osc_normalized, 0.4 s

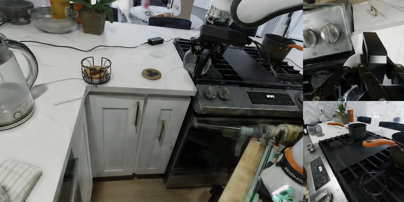R 471 -32 159, 12 -15 -98, 82 57 1, 27. Camera 209 635 461, 45 -64 -62, -74 -66 14

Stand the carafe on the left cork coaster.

[0.245, 0.188, -0.033, -0.004, 0.004, 0.055, 1.00]
